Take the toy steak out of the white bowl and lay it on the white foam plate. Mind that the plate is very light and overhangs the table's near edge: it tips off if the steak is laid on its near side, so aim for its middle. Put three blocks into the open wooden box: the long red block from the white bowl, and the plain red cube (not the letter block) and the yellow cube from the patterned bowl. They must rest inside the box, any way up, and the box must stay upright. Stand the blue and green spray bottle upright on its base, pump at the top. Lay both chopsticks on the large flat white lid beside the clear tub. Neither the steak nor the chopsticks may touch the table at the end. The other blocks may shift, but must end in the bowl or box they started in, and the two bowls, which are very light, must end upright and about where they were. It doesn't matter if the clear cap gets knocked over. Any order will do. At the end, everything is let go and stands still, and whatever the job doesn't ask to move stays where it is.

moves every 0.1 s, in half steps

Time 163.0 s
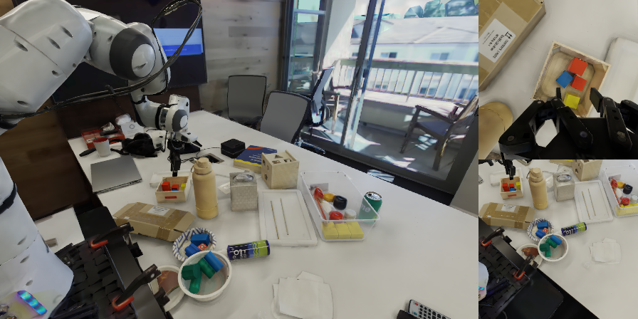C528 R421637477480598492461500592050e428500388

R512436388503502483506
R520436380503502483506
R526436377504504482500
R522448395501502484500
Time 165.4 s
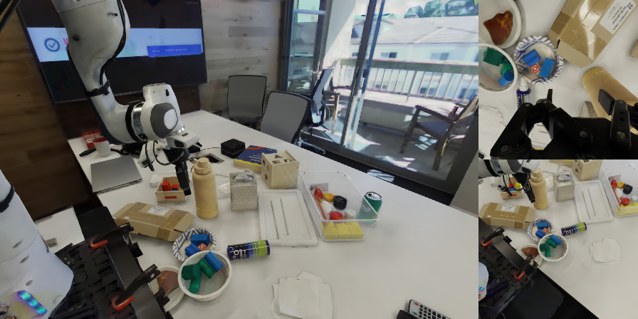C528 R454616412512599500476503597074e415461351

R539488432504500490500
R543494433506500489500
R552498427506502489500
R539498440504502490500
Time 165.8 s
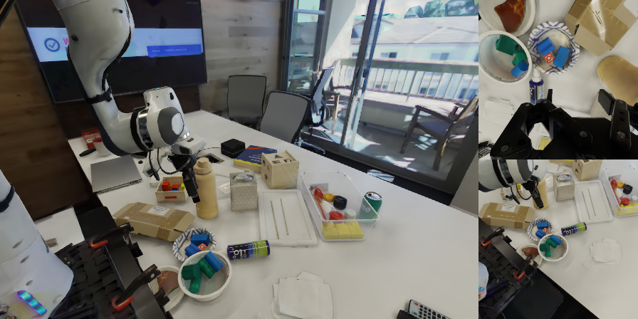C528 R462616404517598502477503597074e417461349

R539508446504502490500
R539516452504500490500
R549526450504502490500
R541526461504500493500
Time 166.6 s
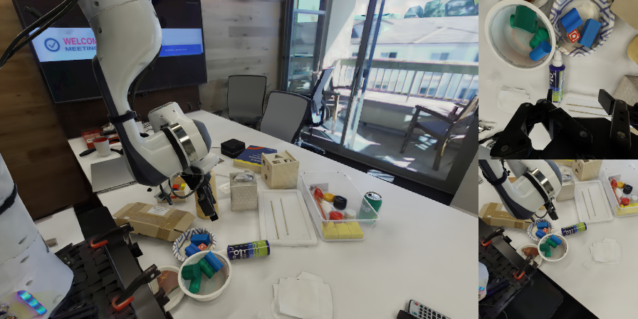C528 R479622389529596504482501598074e424466355

R530538490
R523530494
R530542493503500497500
R538556490504500496500e580542475
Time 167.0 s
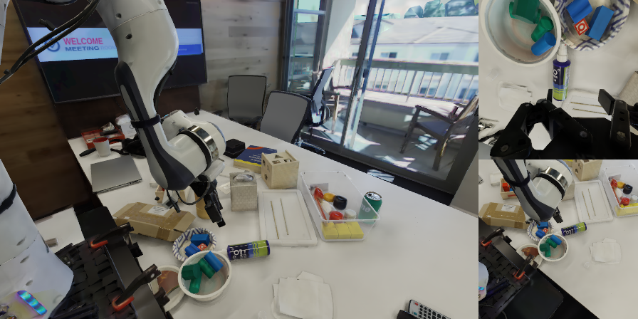C528 R484626388532595503483502599074e430471358

R549568484506502494500
R544560487506502497500
R537560494
R525554503
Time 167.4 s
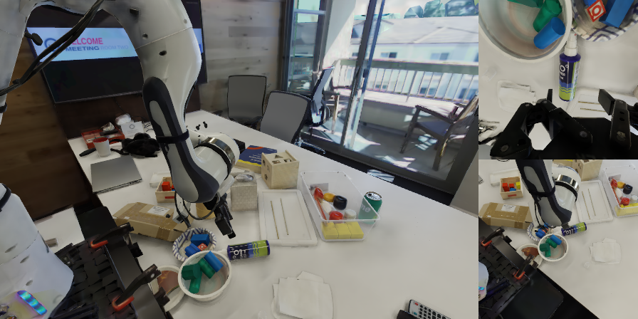C528 R491634385534594504486501599074e439477354

R518550510
R513544510
R509538508
R506532506e531524483
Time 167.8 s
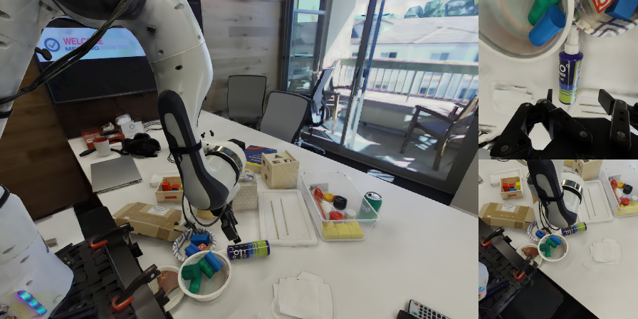C528 R495640386535594504486501599074e445482355

R504526501e528520480
R501524499
R503520497499494501500
R501520499499492501500
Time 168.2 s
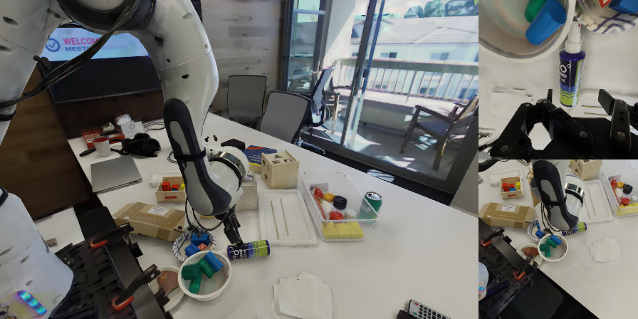C528 R497643385535594504487500599074e448485354

R499516501500492500500
R494512503501492501500
R492508500500494503500
R490504499500494503500
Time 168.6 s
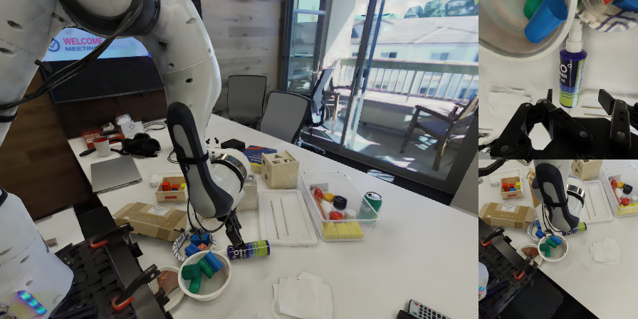C528 R498645386535594504487500599074e449486354

R489502500500494503500
R489502500500494503500
R489502500
R490502499
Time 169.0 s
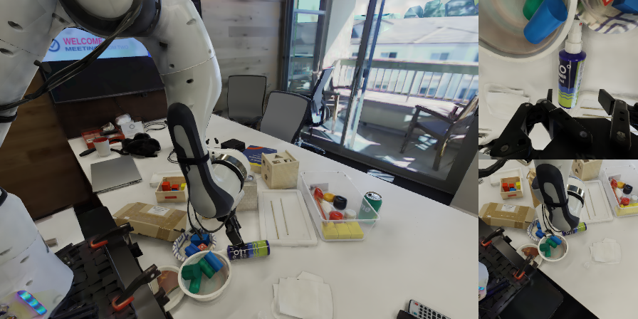C528 R498645386535594505485500599074e450487353

R491502497
R494500497
R494498497
R496498499
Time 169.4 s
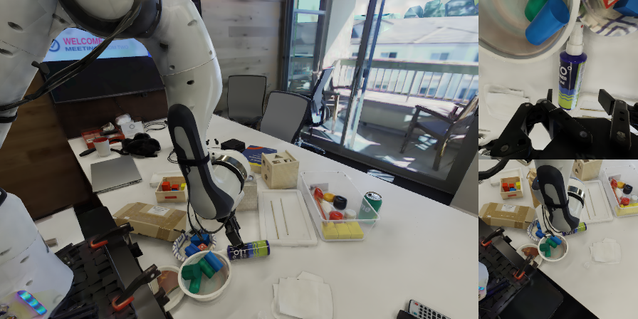C528 R497645386534594505484500599074e450487353

R496498499
hold
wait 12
R487510504486502497500
R476526507472502495500
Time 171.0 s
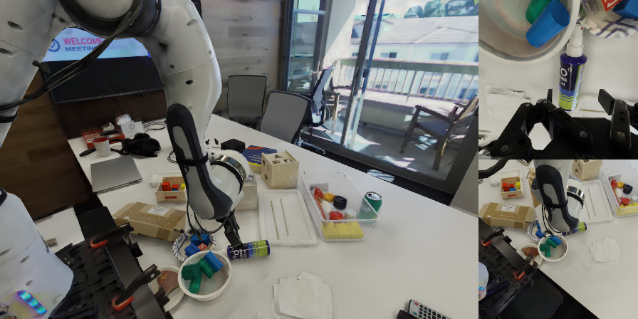C528 R496646385534594503485502599074e449487354

R477524509474500495500
R485520510480498495500
R504534499489500494500
R524550481490502496500
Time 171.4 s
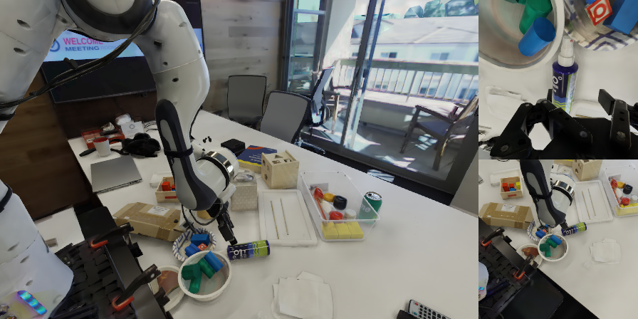C528 R492647389535594497484509598074e444487363

R528548477491502497500
R531556483494502497500
R532556490
R532556495
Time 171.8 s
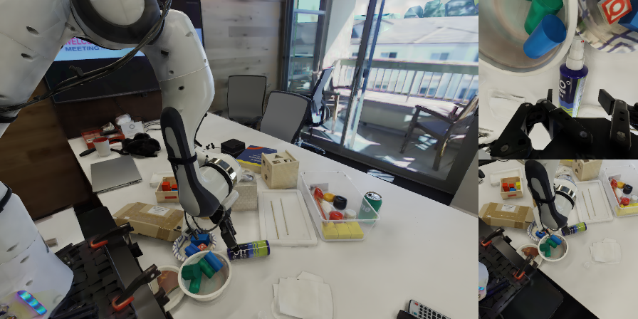C528 R494652386535594495484511598074e447491363

R525548500
R523546503
R521542504
R521542504
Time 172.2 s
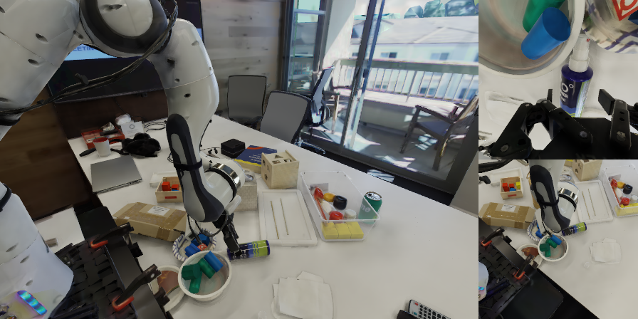C528 R496655385535594495484511598074e449494364

R521542504
R520542503
R520542503
R517538503
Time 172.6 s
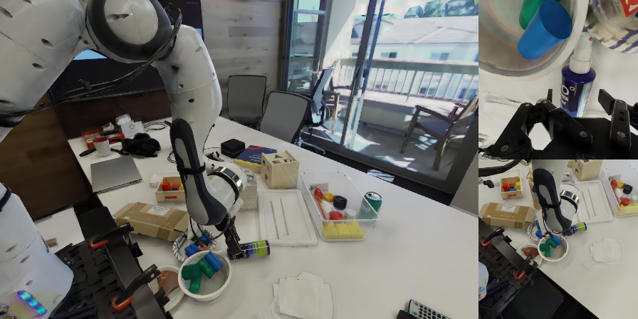C528 R497658385535594495484512598074e450496364

R514532503
R513526504
R513524504
R511522503
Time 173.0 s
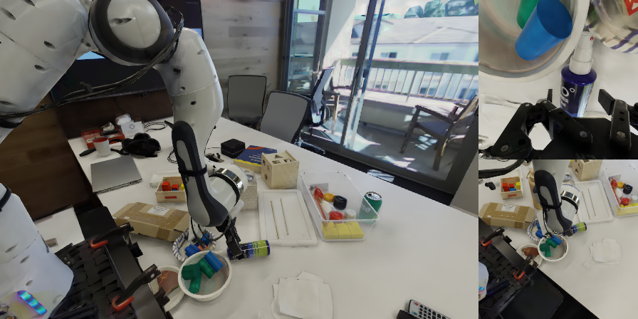C528 R497659385535593495484511598074e451498364

R511522503
R509520503499500499460
R507516501499500499460
R504508501500500500460
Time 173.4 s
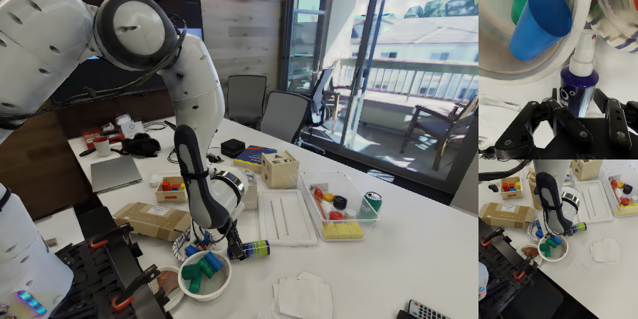C528 R499661386536593494485512598057e452500365

R503502500500500500460
R500498500500500500460
R500496500500500500460
R500496500500500500460
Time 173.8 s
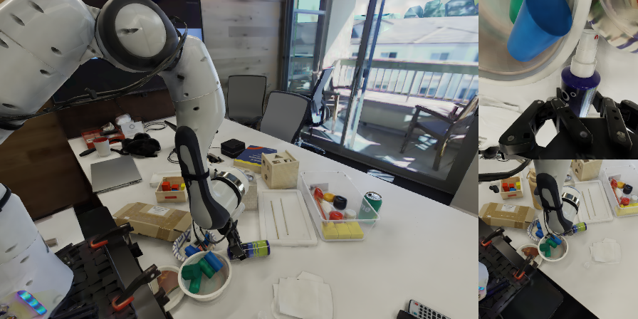C528 R499662386536593494485512598050e452500365

R500496500500500500460
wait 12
R507488501494500500490
R516478501490500499490
R528462503480500497490
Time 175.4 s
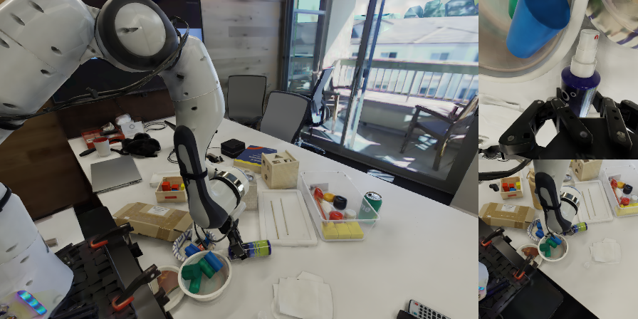C528 R500662386536593493486513598050e452500365

R535446504473498496490
R527436504472496506490
R513438498477494509490
R504426487476496521490
